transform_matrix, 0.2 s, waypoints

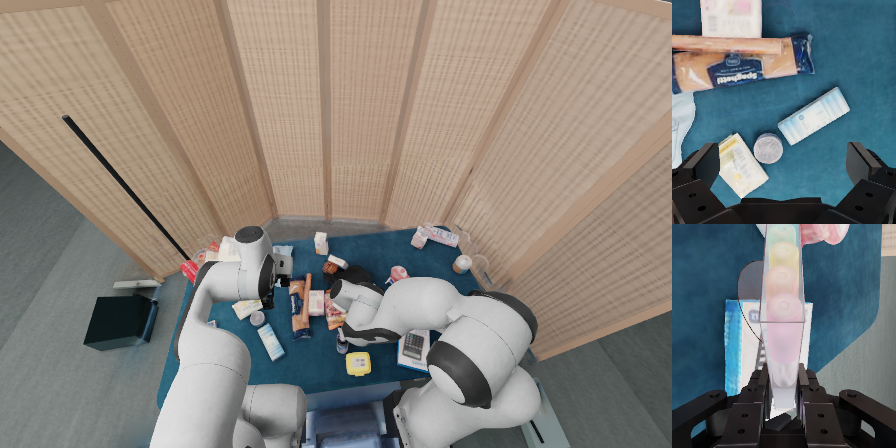R 266 -193 133, -14 -69 -71, -11 -70 71, 15. L 328 248 316, -3 0 -100, -100 0 3, 85. Camera -69 52 1166, 63 -3 -77, -4 -100 0
right matrix: 0.984 -0.108 -0.144 0.266 -0.179 -0.697 -0.694 -0.193 -0.026 0.709 -0.705 0.133; gripper: 0.015
left matrix: 0.002 -1.000 -0.025 0.328 -1.000 -0.002 0.002 0.248 -0.002 0.025 -1.000 0.316; gripper: 0.085

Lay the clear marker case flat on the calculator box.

right matrix: 0.943 -0.139 -0.302 0.256 -0.317 -0.647 -0.693 -0.199 -0.099 0.750 -0.654 0.132; gripper: 0.000
